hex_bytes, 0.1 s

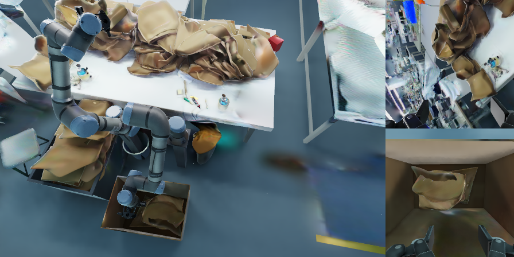R -355 1438 155, 0 100 0, -99 0 15, 65. L -537 667 907, -51 52 68, 14 84 -53, 88. Camera 2162, 1 89 45, 100 -1 0

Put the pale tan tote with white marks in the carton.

80280280680080080042A800800800800800800000
